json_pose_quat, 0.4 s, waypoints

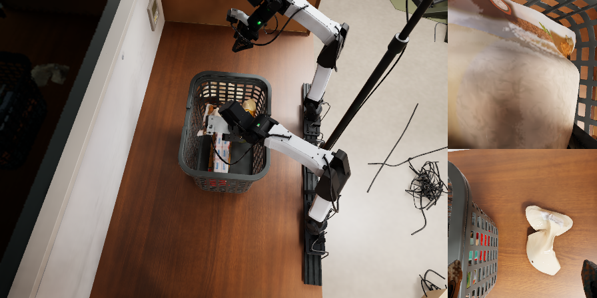R 361 -333 345, 58 15 -80, 3 -99 -17, 83. L 364 -18 267, 36 -56 -74, 3 -79 61, 61. Camera 324 595 1235, 3 -47 -88, -99 -11 2
{"right": {"position": [0.361, -0.333, 0.345], "rotation": [0.085, -0.948, 0.014, -0.307], "gripper": 0.083}, "left": {"position": [0.364, -0.018, 0.267], "rotation": [0.314, 0.931, 0.072, 0.170], "gripper": 0.061}}

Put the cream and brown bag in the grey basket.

{"right": {"rotation": [0.084, -0.949, 0.018, -0.304], "gripper": 0.084}, "left": {"position": [0.369, -0.014, 0.185], "rotation": [0.318, 0.930, 0.070, 0.172], "gripper": 0.058}}
